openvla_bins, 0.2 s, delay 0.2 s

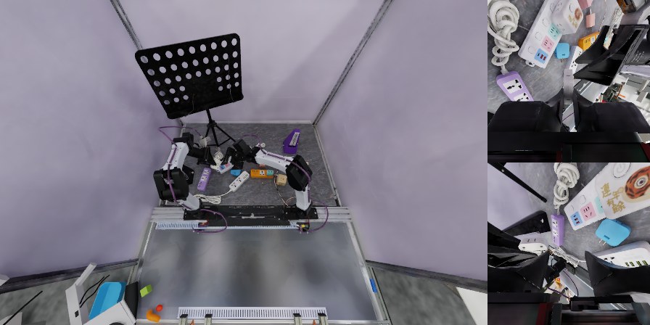R -101 17 917, -64 16 75, 74 37 56, 79. L -183 4 879, 71 22 67, 70 -13 -70, 16. Camera 941, -1 -48 -88

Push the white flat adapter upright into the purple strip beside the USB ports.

128 128 128 128 127 128 226 128 128 127 127 128 128 2
